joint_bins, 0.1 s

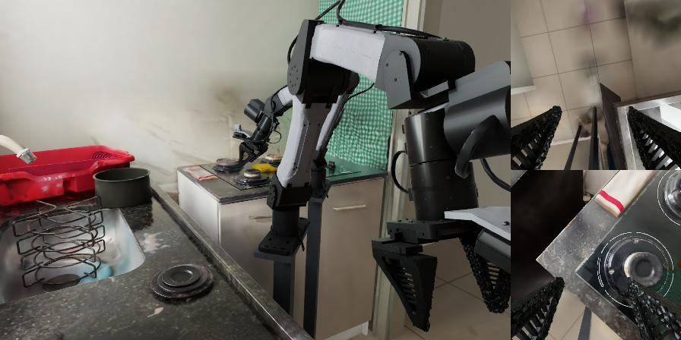R joints -16 68 36 -28 -8 -11, 276 -257 78, 50 -1 -86, -5 -100 -2, 84. L joints 126 115 101 -57 0 -1, -274 573 137, -19 27 -95, 80 60 0, 93. Camera -186 922 348, 33 -91 -23, -94 -34 0

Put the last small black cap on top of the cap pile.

108 126 120 131 124 119 227 128 128 128 128 128 128 255
